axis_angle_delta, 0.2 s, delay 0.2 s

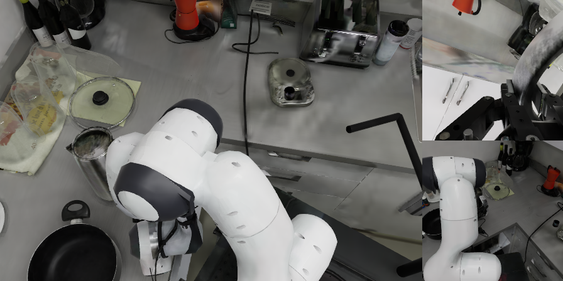R 136 493 178, 73 67 9, -58 68 -45, 25. Camera -174 62 1142, 42 25 -87, 52 -85 0

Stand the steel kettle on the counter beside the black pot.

position: 0.7 -2.3 -2.6; rotation: 0.42 0.91 -0.07 6.6; gripper: 0.0
